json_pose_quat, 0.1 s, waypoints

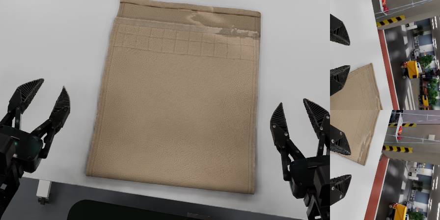R 412 -194 132, 93 24 -26, 29 -95 15, 38. L 381 255 109, 95 -12 -28, -16 -98 -13, 39. Camera 148 -2 841, 29 5 -95, 17 -99 0
{"right": {"position": [0.412, -0.194, 0.132], "rotation": [0.030, -0.777, -0.163, -0.607], "gripper": 0.038}, "left": {"position": [0.381, 0.255, 0.109], "rotation": [0.004, -0.793, 0.104, -0.600], "gripper": 0.039}}

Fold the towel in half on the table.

{"right": {"position": [0.388, -0.190, 0.122], "rotation": [0.045, -0.792, -0.265, -0.549], "gripper": 0.030}, "left": {"position": [0.359, 0.243, 0.102], "rotation": [-0.016, -0.814, 0.207, -0.542], "gripper": 0.030}}
